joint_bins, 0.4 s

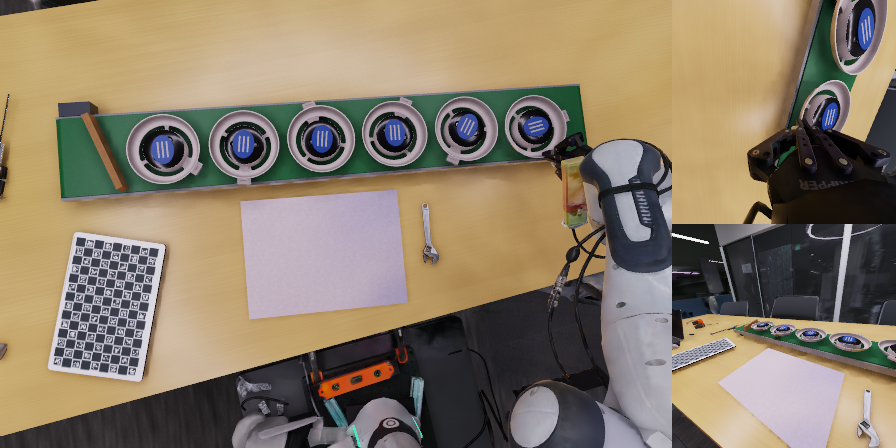R joints -36 33 -3 -96 37 140 9, 622 -410 88, 43 12 -89, 86 26 45, 5. Camera 459 171 893, 5 -10 -99, -8 -99 9

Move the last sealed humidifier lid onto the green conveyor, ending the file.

126 128 130 128 127 128 129 0
